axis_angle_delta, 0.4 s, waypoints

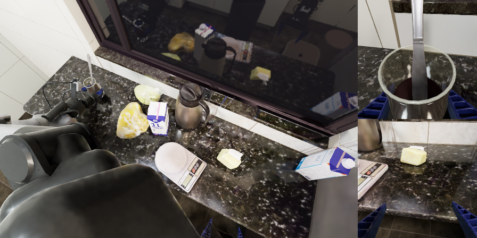R 234 -203 88, 75 56 -34, 60 -80 0, 103. L 109 688 54, 73 60 -32, 63 -77 -1, 72. Camera 156 -17 837, 24 33 -91, 81 -59 0

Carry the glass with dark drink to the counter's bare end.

right position: 0.0 0.0 0.0; rotation: -0.19 0.91 -0.38 0.1; gripper: 10.3
left position: 0.0 0.1 0.0; rotation: 0.67 -0.73 0.09 0.1; gripper: 9.5
